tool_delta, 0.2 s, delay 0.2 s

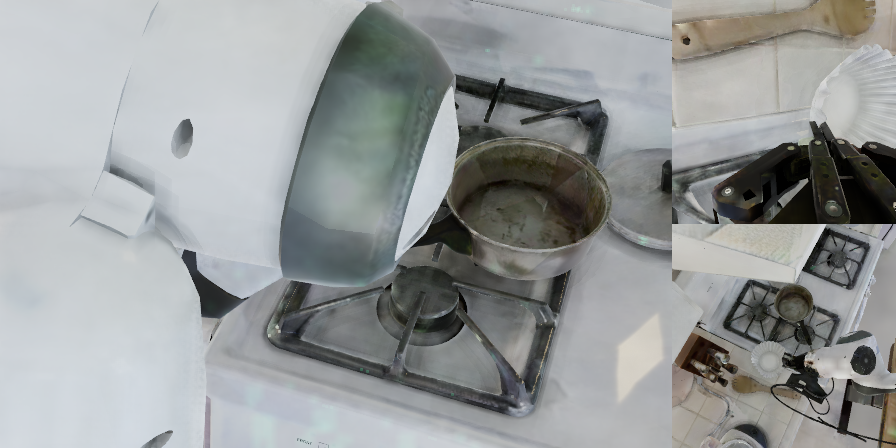R -61 765 780, 1 85 52, 30 -50 81, 3. Camera 852, 1 73 68, 100 -1 0

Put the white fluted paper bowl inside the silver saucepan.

R491516449501498497497
